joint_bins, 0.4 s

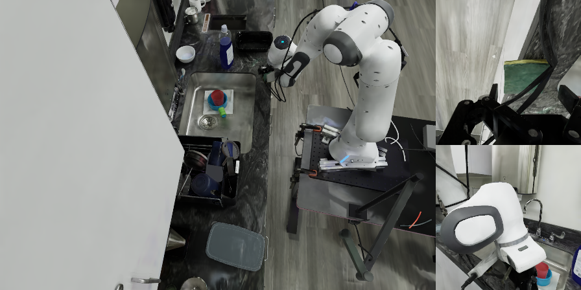R joints -7 18 -33 -141 -16 174 47, 416 -368 198, 12 -34 -93, 93 35 -1, 88. Camera 352 660 1324, 19 -42 -88, -97 -24 -10

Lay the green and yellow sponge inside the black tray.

131 128 126 128 132 128 126 254
